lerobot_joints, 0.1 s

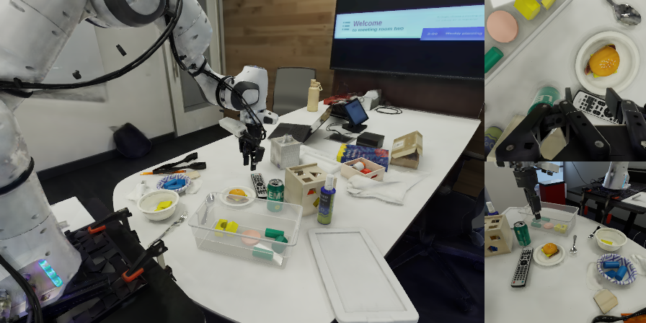R joints 1 43 0 -97 1 135 15, 657 14 184, -7 2 -100, 28 96 0, 46. Camera 13 -581 631, 64 63 -44, 69 -72 -2
{"j1.pos": 0.6, "j2.pos": 42.8, "j3.pos": 0.0, "j4.pos": -96.8, "j5.pos": 0.6, "j6.pos": 135.3, "j7.pos": 15.0, "grip.pos": 53}

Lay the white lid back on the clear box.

{"j1.pos": 0.1, "j2.pos": 40.0, "j3.pos": -2.5, "j4.pos": -99.2, "j5.pos": 2.6, "j6.pos": 135.1, "j7.pos": 22.0, "grip.pos": 52}
